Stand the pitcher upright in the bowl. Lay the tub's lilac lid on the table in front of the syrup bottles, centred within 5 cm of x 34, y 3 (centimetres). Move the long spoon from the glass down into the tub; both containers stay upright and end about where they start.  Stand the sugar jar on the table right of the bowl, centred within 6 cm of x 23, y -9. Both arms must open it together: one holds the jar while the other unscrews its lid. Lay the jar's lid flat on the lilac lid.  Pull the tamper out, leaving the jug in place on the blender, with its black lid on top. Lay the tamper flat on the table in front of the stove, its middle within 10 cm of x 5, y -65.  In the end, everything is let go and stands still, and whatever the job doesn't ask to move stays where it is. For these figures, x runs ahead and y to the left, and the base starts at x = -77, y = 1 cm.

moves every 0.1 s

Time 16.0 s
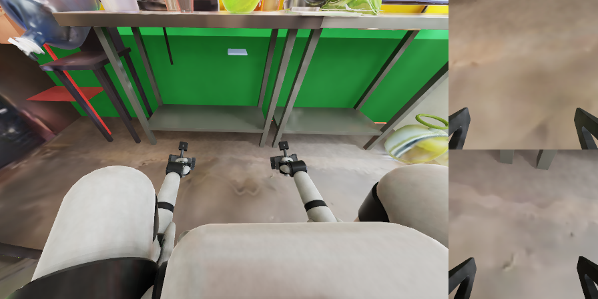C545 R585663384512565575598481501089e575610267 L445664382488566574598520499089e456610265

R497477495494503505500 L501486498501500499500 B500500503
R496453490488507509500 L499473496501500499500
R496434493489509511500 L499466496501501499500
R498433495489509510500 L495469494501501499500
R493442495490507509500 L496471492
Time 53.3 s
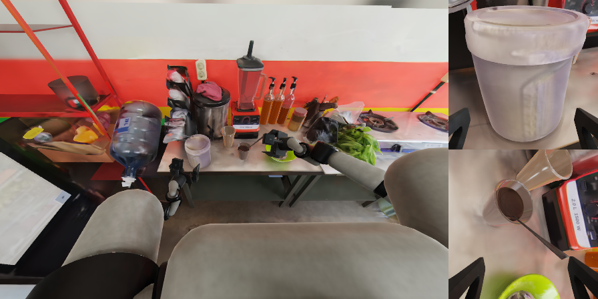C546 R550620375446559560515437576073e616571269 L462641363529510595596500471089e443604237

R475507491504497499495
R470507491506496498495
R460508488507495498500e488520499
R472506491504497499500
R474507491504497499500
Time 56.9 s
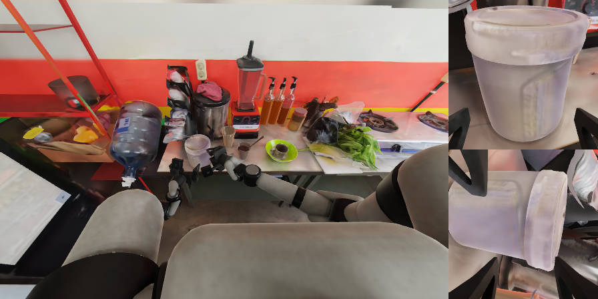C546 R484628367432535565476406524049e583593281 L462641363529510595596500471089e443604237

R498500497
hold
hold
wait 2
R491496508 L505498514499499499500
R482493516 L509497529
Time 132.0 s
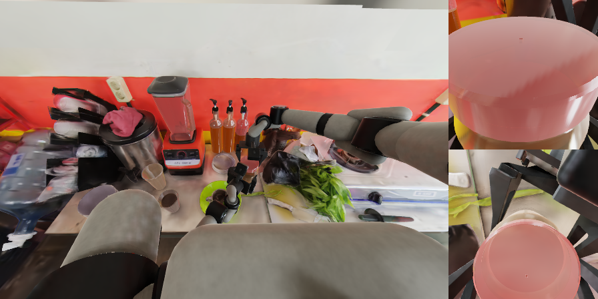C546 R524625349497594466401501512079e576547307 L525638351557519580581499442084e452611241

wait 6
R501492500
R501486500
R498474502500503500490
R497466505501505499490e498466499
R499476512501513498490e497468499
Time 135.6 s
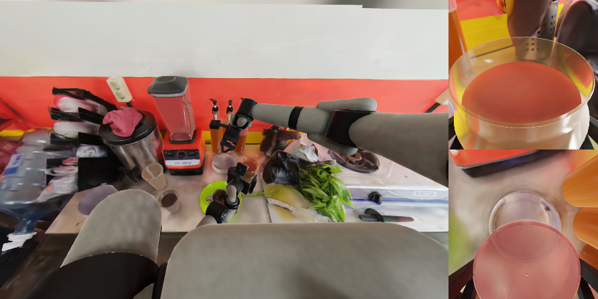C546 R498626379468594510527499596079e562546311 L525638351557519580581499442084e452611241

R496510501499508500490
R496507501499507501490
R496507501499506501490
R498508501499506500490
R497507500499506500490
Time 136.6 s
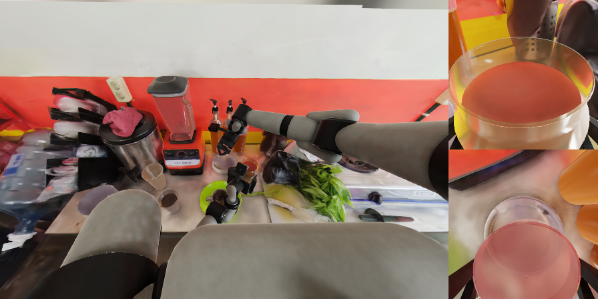C546 R496631380469594515540499591079e558552311 L525638351557519580581499442084e452611241

hold
R499514500
R498530499
R498537497
R498526497
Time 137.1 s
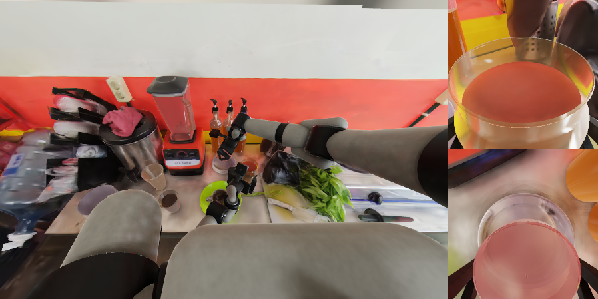C546 R496642379469594514542501591079e555557311 L525638351557519580581499442084e452611241

R496519499
R496517500
R496516499
R498513499
R498508500
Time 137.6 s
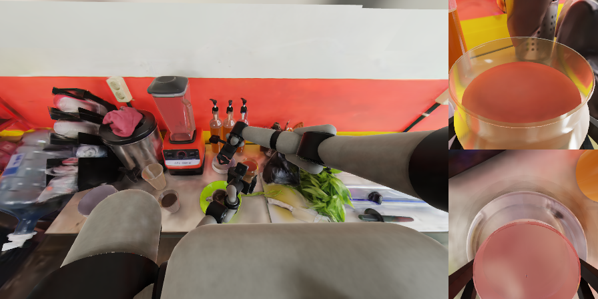C546 R496649380469594514542500591079e551560310 L525638351557519580581499442084e452611241

R497506499
R497506499
R498507499
R498507499
R498507499
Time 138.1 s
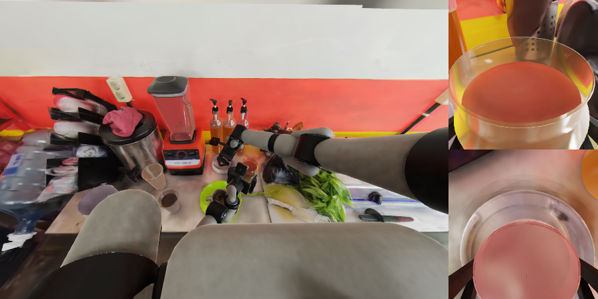C546 R496653380469594515542500591079e550562310 L525638351557519580581499442084e452611241

R498504499
R498501499
R498499500
R498499500
R498499500
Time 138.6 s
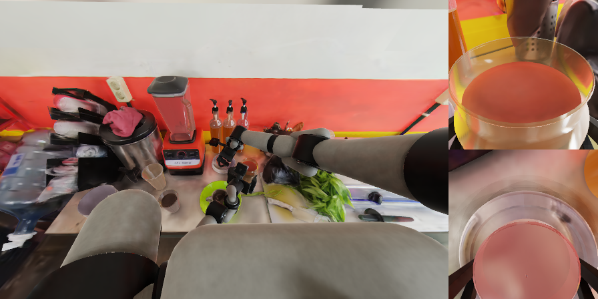C546 R495654380469594514542500591079e549562310 L525638351557519580581499442084e452611241

hold
hold
hold
hold
R502493499500500500514 L495497493500500500514
R505485498500500500512 L490495486500500500508
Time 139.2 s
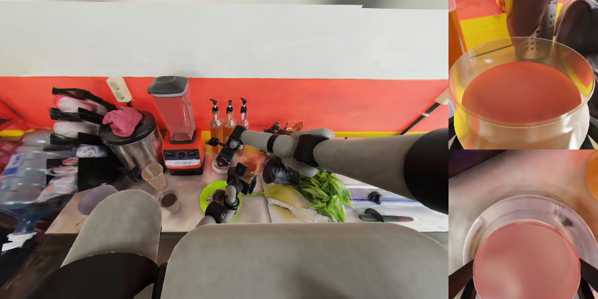C546 R496655375467593514541501591083e554564307 L528640346558520579581500441085e453613236

R509473497500500499511 L485490478499500500507
R520467499501501497500 L483483476
R522460500501501497500 L480475475
R522457499501501497500 L479474472
R519466500501501497500 L487484482
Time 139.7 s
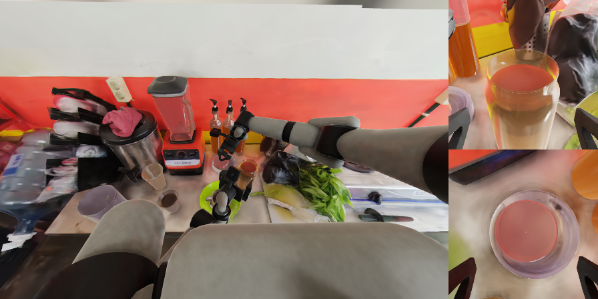C546 R500637373466593513540502591089e564557307 L519630335558519579581499441089e443608227

R516477501 L496496492
R513487499
R511490498
R509491500
R508491500
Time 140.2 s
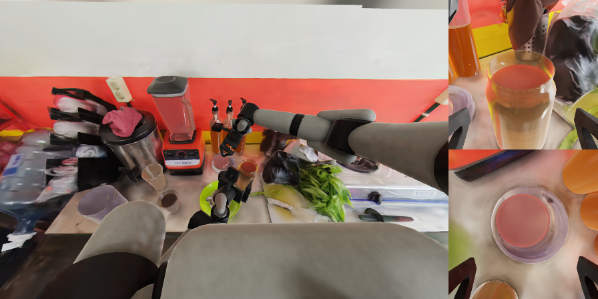C546 R502631373467593514541501591089e568553307 L519629334558520579581499441089e442607226

R509492499
R509492499
R509492500
R508495501
R507497501
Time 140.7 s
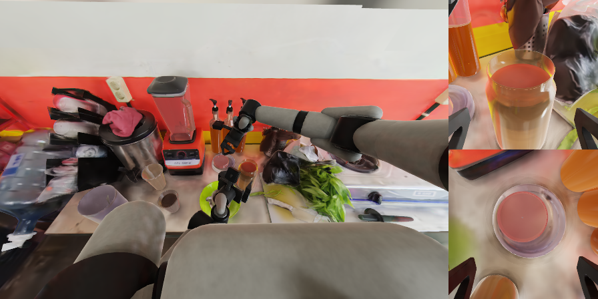C546 R504628373467593514541501591089e570551307 L519630334558520579581499441089e442607226

R506499500
R506499500
R506498500
R506499500
R505499500
R503500500
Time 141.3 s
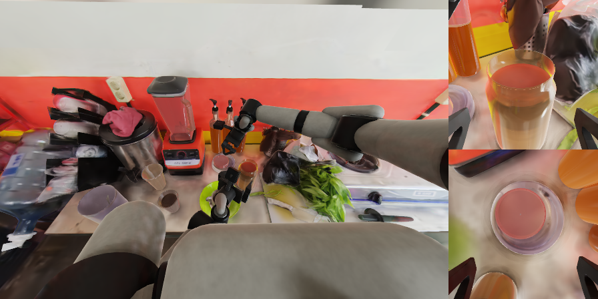C546 R505628373468594514541500591089e570551307 L519630334558520579581499441089e442607226

R501500500
R500499500
hold
hold
hold
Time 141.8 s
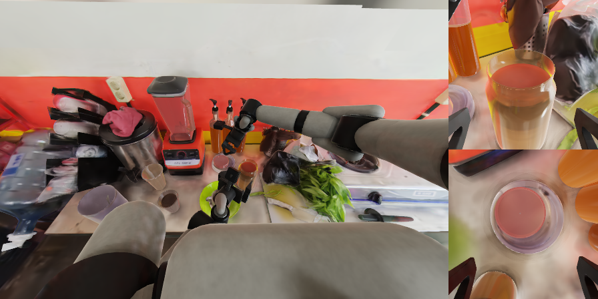C546 R505628373469594514541500591089e570551306 L519630334558520579581499441089e442607226

hold
hold
hold
hold
hold
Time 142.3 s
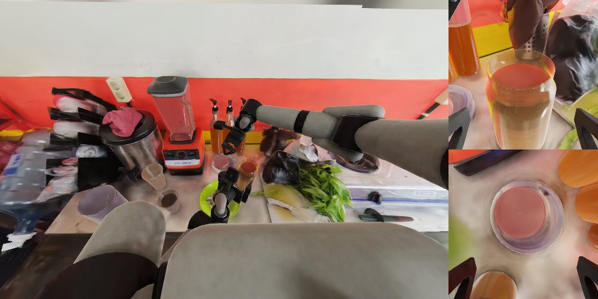C546 R505628373469594514541500591089e570551306 L519630334558520579581499441089e442607226

hold
hold
hold
hold
hold
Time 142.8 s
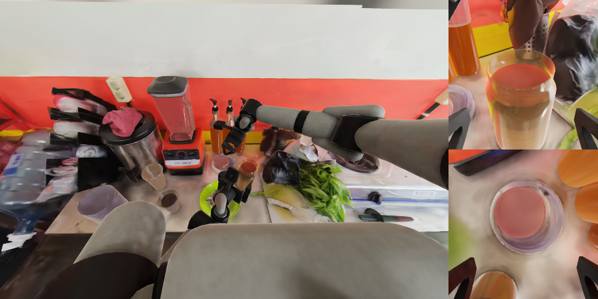C546 R505628373469594514541500591089e570551306 L519630334558520579581499441089e442607226

done
